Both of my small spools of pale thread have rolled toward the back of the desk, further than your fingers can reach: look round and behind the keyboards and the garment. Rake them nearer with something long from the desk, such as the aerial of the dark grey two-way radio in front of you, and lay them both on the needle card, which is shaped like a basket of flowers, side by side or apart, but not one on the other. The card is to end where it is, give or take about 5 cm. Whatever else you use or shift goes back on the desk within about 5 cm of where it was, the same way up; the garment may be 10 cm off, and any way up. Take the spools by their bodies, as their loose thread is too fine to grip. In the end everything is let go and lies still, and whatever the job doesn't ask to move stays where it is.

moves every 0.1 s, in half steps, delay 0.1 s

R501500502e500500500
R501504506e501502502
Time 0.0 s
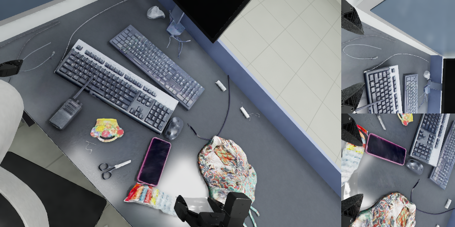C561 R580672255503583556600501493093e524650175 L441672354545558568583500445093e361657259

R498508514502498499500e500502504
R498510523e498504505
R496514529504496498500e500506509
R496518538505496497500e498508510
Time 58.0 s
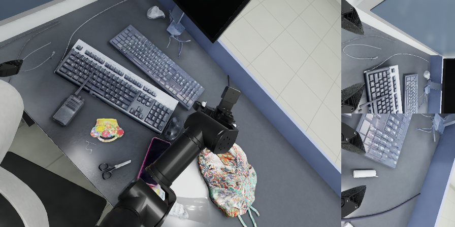C561 R612698344523574563596495472064e534651251 L441672354545558568583500445092e361657259

R507502479497500508500e506494504
R505502484499500507500e504496505
R505502491e504496503
Re501498502
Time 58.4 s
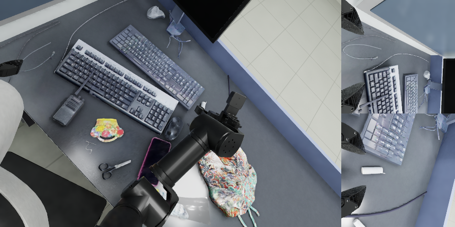C561 R613699340519576562596500471064e536650252 L441672354545558568583500445092e361657259

hold
hold
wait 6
R503508510500502500474
R504516518500504500474
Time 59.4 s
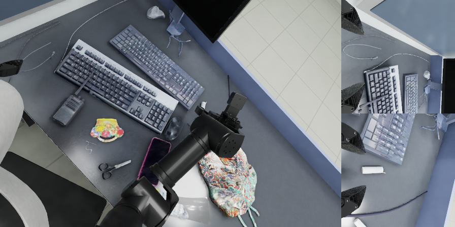C561 R613699340519576562596500471061e536650252 L441672354545558568583500445092e361657259

R503520521500504500480
R504520518500502500493e515492499
R503518516501502502500e520492495
R506516508497502499500
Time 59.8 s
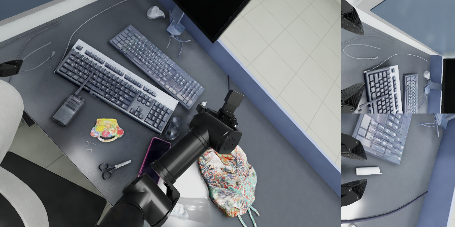C561 R614703344520576562595501469039e536648254 L441672354545558568583500445092e361657259

R503514512
R502510513500502500500
R500512509
R501514506e513496491
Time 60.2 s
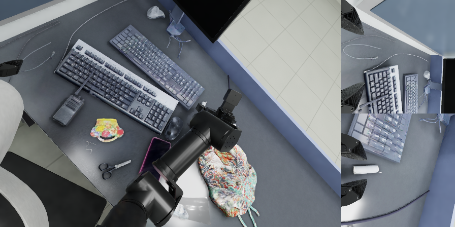C561 R615706346521577561595500467039e538647255 L441672354545558568583500445092e361657259

R503514505e519496489
R505514497
R500514500
R501510502
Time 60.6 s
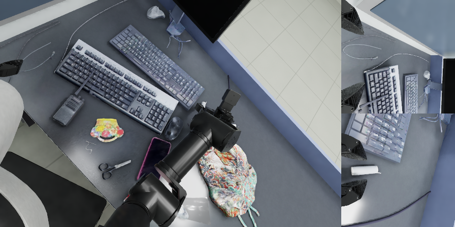C561 R615708347521576561594500467039e540646254 L441672354545558568583500445092e361657259

R502508504
R502506504
R501506502e514498488
R503506501e516498488
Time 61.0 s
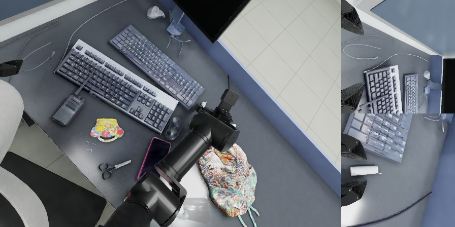C561 R615710348521576561594501467039e540646254 L441672354545558568583500445092e361657259

R506508495
R501510497
R501506502
R501504502
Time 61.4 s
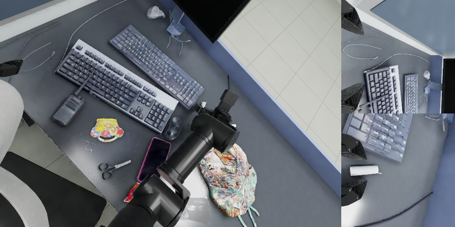C561 R615711348521577561594500467039e542645253 L441672354545558568583500445092e361657259

R501504502
R501506502
R501506502500502500500e512496492
R501504502e513496491
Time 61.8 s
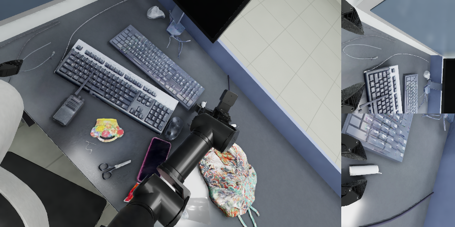C561 R615712349521576561594501467039e542645254 L441672354545558568583500445092e361657259

R505506496
R501508497
R501506497
hold
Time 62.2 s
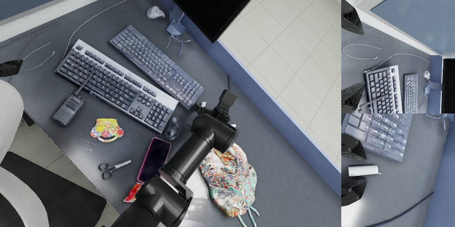C561 R616713349522576561594500466039e544644253 L441672354545558568583500445092e361657259

hold
hold
R502500499500500500462
R502500499500500500462
R497502499498500501471
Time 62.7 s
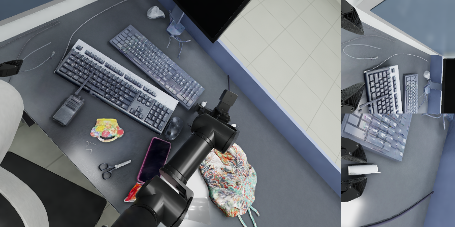C561 R616712349522576561594500466023e544644253 L441672354545558568583500445092e361657259

R497502499498500501484
R498502501500500500484
R498502501500500500484
hold
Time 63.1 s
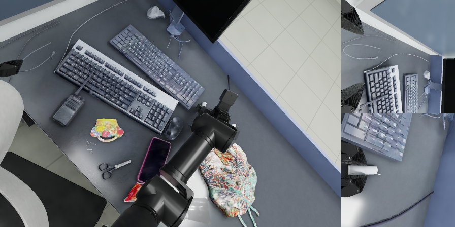C561 R616712349522576561594500466017e544644253 L441672354545558568583500445092e361657259

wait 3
R500454500
R500404500
R509414509505498496490
R512458510504498494490
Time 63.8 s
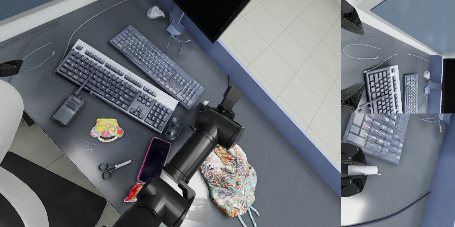C561 R615704348521577560594501466017e545644252 L441672354545558568583500445092e361657259

R503496501
R503496501
R504494500
R504494500
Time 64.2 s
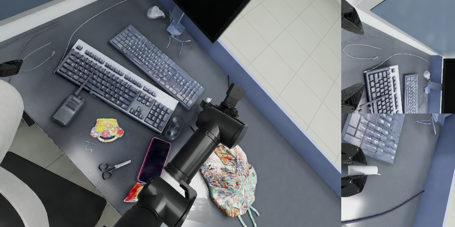C561 R616701349521577560594500467017e545644252 L441672354545558568583500445092e361657259

R504496500
R503496501
R503496501
R501496502
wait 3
R501498502e500500500
R504494507503500496490e499502498
R504486513505500491490e500506491
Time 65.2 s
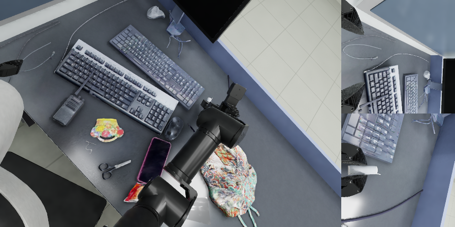C561 R616700349522576561594499467017e545644252 L441672354545558568583500445092e361657259

R503480519505500487490e500508487
R502476523506498481490e501510484
R497470530507496479490e501512479
R486468536509496478490e502512477
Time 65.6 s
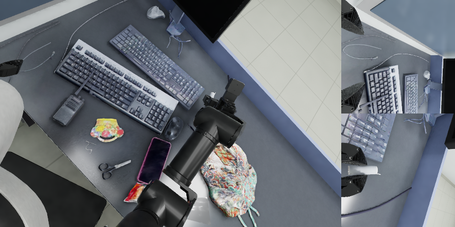C561 R617695354530570564594491467017e545645250 L441672354545558568583500445092e361657259

R474460542511496477490e502514472
R460460542514494478490e503514470
R443462543514494480490e501516466
R425470539514494482490e500516464
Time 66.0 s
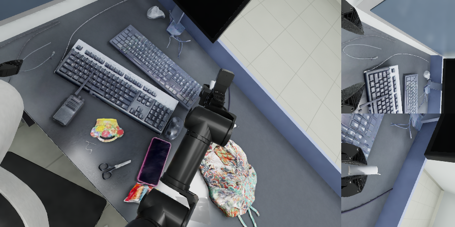C561 R612685363539558571592479467017e546647244 L441672354545558568583500445092e361657259

R404474536515492486490e501516462
R390482525515494490490e501516457
R377494513513494496490e499514458
R363506502512494501490e499514456
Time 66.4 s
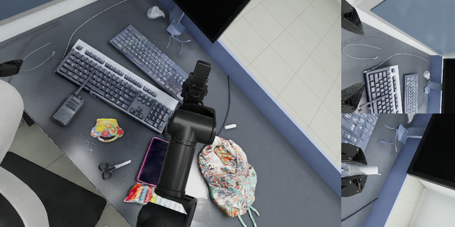C561 R593679369542545579591474466017e546650237 L441672354545558568583500445092e361657259

R357518485510496506490e500512455
R351530468505496511490e499510453
R352540452500498513490e500508455
R354546438495498518490e499508456
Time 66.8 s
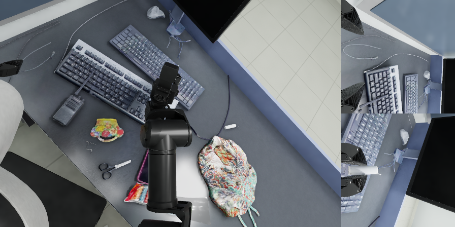C561 R566681366539542582592481466017e546652229 L441672354545558568583500445092e361657259

R356552424490500520490e499506456
R365556410486502522490e499504458
R373556404484502521490e500502460
R386556395480502519490e500500460
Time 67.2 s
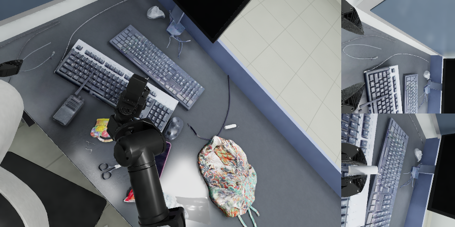C561 R538691350534553578593492464017e546653221 L441672354545558568583500445092e361657259

R394552394478502520490e500500464
R408546394477502518490e499500467
R423540402478502513490e499500471
R435532412479502512490e499498476
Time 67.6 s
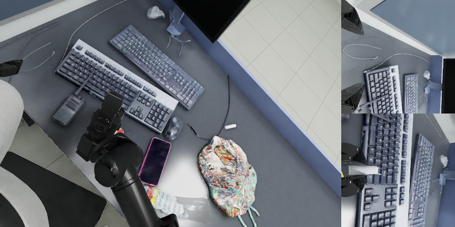C561 R519700330529568568593498463017e546653214 L441672354545558568583500445092e361657259

R447524428483500511490e499498480
R464516444487500506490e501498484
R479510466493500504490e500498491
R490506485e500500496
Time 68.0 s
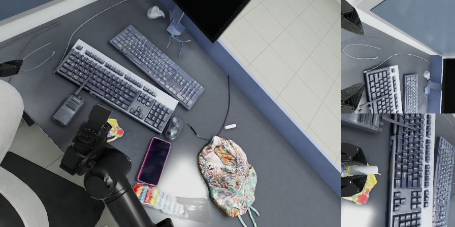C561 R510704317525576560593500462017e546653211 L441672354545558568583500445092e361657259

R500504496
R501502497
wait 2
R500514500e496502497
R500538500e492504493
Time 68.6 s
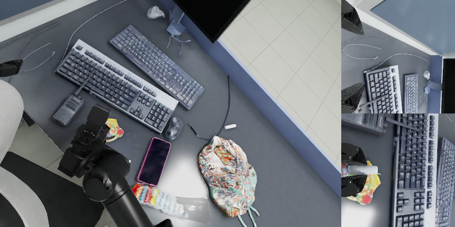C561 R509705316524576560593500462017e546653210 L441672354545558568583500445092e361657259

R501546497e490506494
R496532493e493504495
R498510496
hold
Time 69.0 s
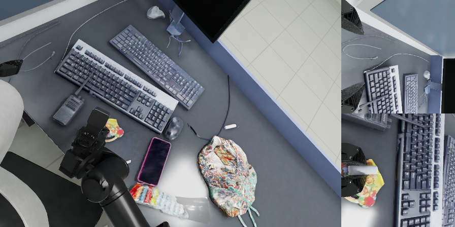C561 R509711315524576560593500462017e545653209 L441672354545558568583500445092e361657259

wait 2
R498502501500500500515
R500502500500500500515
R500500500500500500513
R500500500500500500506
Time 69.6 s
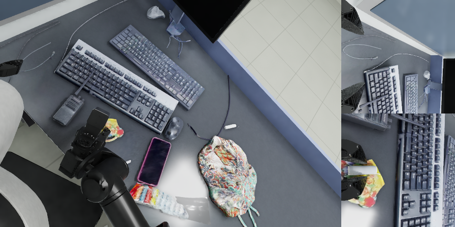C561 R509711315524576560593500462028e545653209 L441672354545558568583500445092e361657259

R500452500
R502402499
R503416512
R503466512
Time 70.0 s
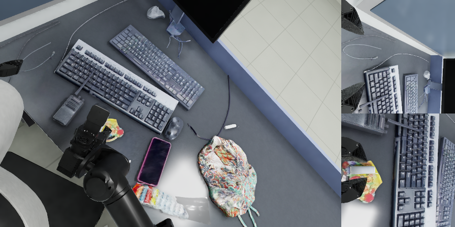C561 R509701315524577559593500462031e547653210 L441672354545558568583500445092e361657259

hold
hold
R512496512504502498500e500500504
R543486541508506494500e499502512
R589472581516512488500e497504521
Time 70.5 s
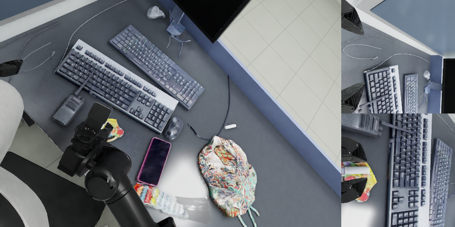C561 R511699317525575561592500462031e547652212 L441672354545558568583500445092e361657259

R637452616525520483500e495506531
R680438626528526480500e494506538
R718426622529532477500e493504546
R749418603527536478500e492504548
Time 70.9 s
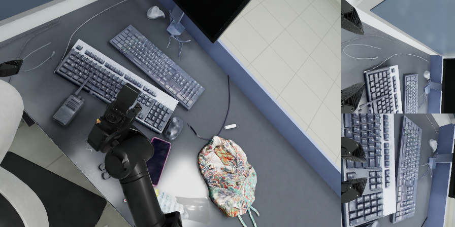C561 R539690339542560567586496449031e546654218 L441672354545558568583500445092e361657259

R769422571522540480500e490502552
R779434533515542486500e491500554
R771460494510542493500e488498553
R751490457504540500500e489498550
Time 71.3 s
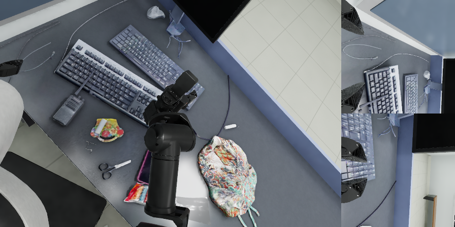C561 R592676351566544560570494428031e544654228 L441672354545558568583500445092e361657259

R713526431499536507500e488496548
R675556416496532515500e488494544
R629580414495528522500e489494541
R588590421496522524500e491494536
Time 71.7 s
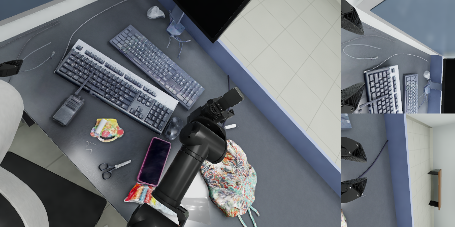C561 R632683338576549543552496414031e541653237 L441672354545558568583500445092e361657259

R552586439495516522500e490494529
R528572453496512520500e494496523
R513542476499506512500e495496513
R506514490e498498505
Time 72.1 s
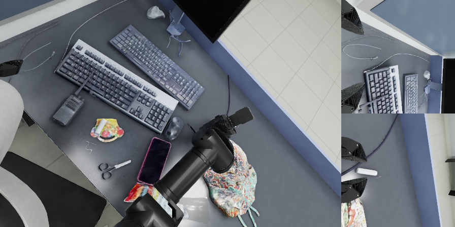C561 R642699326572561534543499410031e540653242 L441672354545558568583500445092e361657259

hold
hold
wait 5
R503504501e502498504
R510514506501502502500e508490512
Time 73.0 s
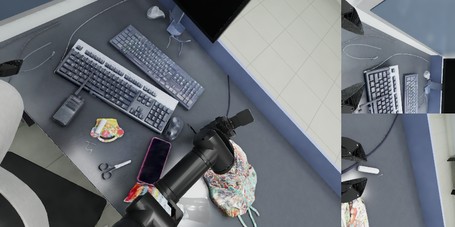C561 R642700326571561534543500410031e540652243 L441672354545558568583500445092e361657259

R520526513500504504500e517478525
R526534516498502505500e526468534
R530534516496502506500e529460537
R528536511496504506500e532456538
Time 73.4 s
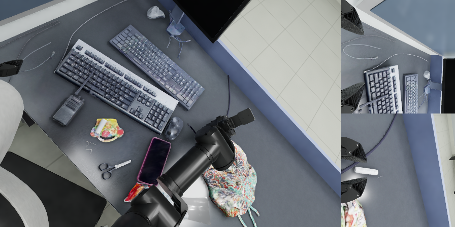C561 R646705328570564532541501409031e543648248 L441672354545558568583500445092e361657259

R524530508497504504500e528456535
R520528504495502504500e525458528
R513522500e520464523
R511508499e513478514
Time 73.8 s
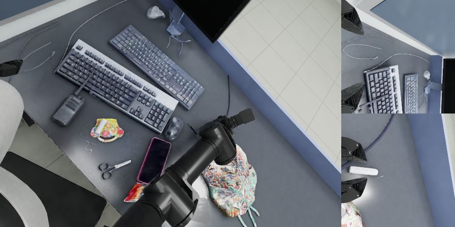C561 R651711330569566530539500408031e548640254 L441672354545558568583500445092e361657259

R504504498e504492505
R503502496
hold
hold
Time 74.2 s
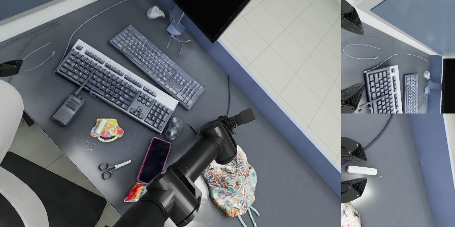C561 R651712330568567529539500408031e549638256 L441672354545558568583500445092e361657259

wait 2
R502500499500500500469
R502500499500500500469
R500500500500500500478
R500500500500500500487
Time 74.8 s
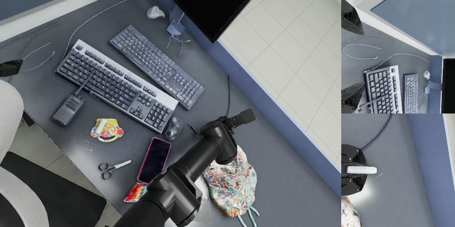C561 R652712330569567529539500408014e549638255 L441672354545558568583500445092e361657259

R500500500500500500487
R500500500500500500487
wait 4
R500452500
R500404500
R510416506
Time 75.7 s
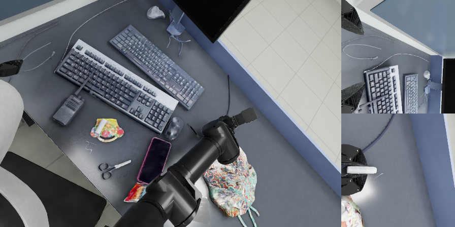C561 R650708329567568528539499408014e549639254 L441672354545558568583500445092e361657259

R506468504
R498504496
hold
hold
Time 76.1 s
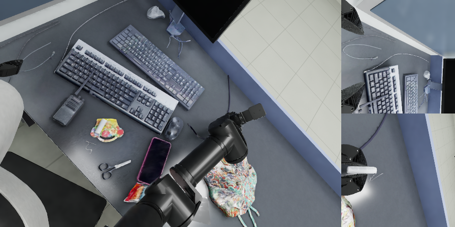C561 R652700330569567529539500408014e548640253 L441672354545558568583500445092e361657259

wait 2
R503492501501500497490e501502497
R513468505502498490490e505502491
R527434509501496479490e509504482
R533400517503492470490e515504472
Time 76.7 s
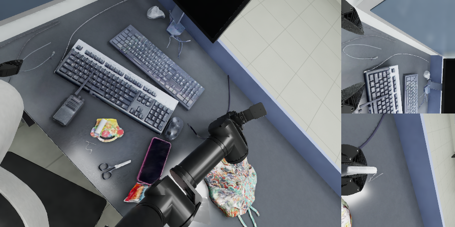C561 R653696331571563530540499408014e549641251 L441672354545558568583500445092e361657259

R521378534502486463490e518506464
R493372550502482459490e521506456
R454376569504474458490e521506447
R405400582501464462490e522508440
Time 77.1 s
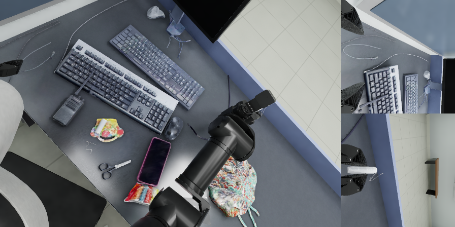C561 R655671339582542540547492412014e552642244 L441672354545558568583500445092e361657259

R356436588498458470490e520504437
R308478585498452477490e521502434
R268528567493448486490e521498430
R240578534487446497490e520494428
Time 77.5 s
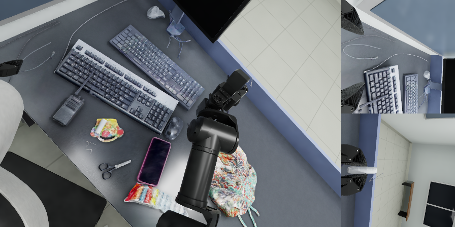C561 R625658356573526563568482429014e557642231 L441672354545558568583500445092e361657259

R226612496482448509490e518490429
R225634452477450518490e518488431
R235640414476454523490e516484432
R259636380473462527490e514480437
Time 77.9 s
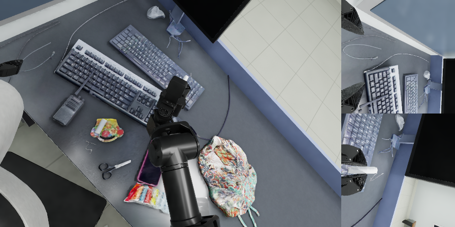C561 R571679353545538581589482459014e560640218 L441672354545558568583500445092e361657259

R286620362469470528490e511480446
R318596360471476527490e509480455
R356570375476482523490e507482463
R399550398479488517490e505486473
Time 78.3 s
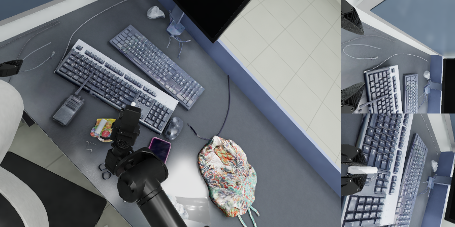C561 R531700327520560578598495479014e563636208 L441672354545558568583500445092e361657259

R441526438487494511490e504492485
R479510475495498504490e501496493
R496504493
hold
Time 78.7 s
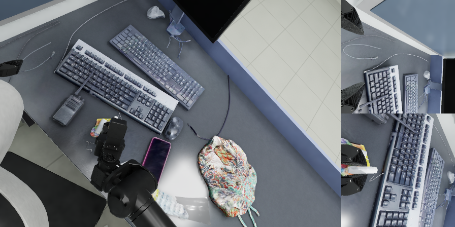C561 R520705317512566574599500483014e563635204 L441672354545558568583500445092e361657259

hold
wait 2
R500514500e499504503
R500538500e495510507
R499548498e493512508
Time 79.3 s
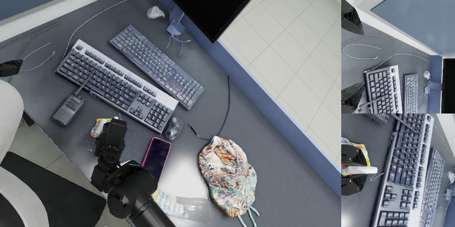C561 R520707317512566574599500483014e563635204 L441672354545558568583500445092e361657259

R498528496e495508504
R500508500
hold
hold
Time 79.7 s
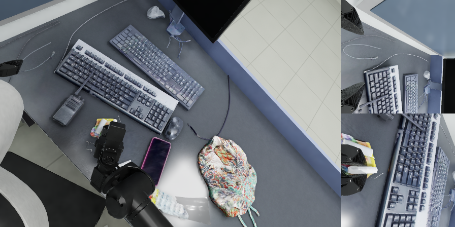C561 R520711316512566574599500484014e562636205 L441672354545558568583500445092e361657259

hold
R499500503500500500514
R498500501500500500511
R504468498500500500509
R510434497
R530408497502496499500
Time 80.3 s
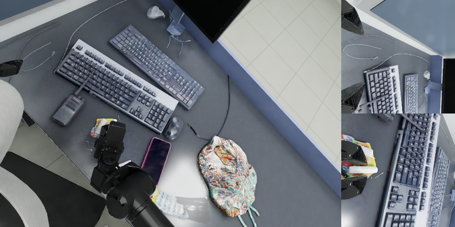C561 R521708316512567573599500483023e564634204 L441672354545558568583500445092e361657259

R542406490502494499500
R557406485502492499500
R561406483502492499500
R570404484503492496500
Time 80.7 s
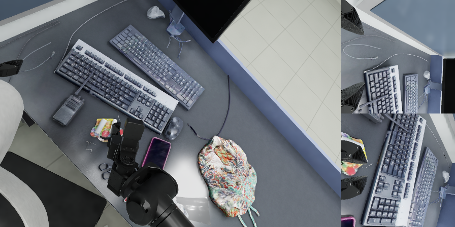C561 R529691313508567573599501488023e571617200 L441672354545558568583500445092e361657259

R566404481504492498500
R541440489
R516480497
R495500498
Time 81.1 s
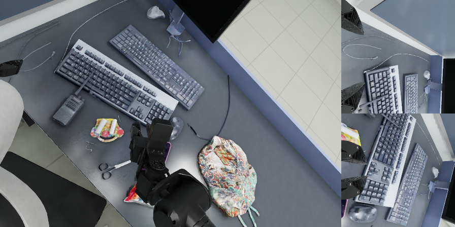C561 R540676310506566575600500491023e574596193 L441672354545558568583500445092e361657259

hold
hold
hold
hold
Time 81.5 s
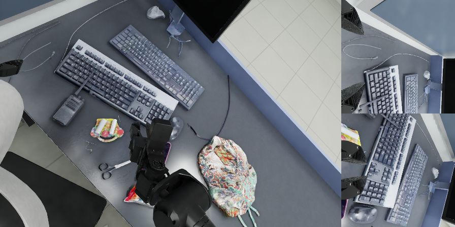C561 R540676310506566575600500492023e574596193 L441672354545558568583500445092e361657259

hold
hold
hold
hold
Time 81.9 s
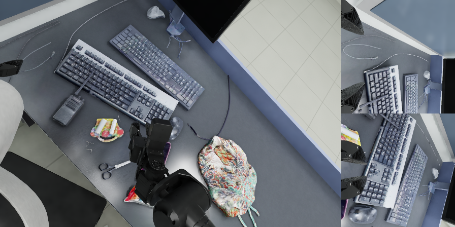C561 R539676310506566575600500492023e574596193 L441672354545558568583500445092e361657259

hold
hold
hold
hold
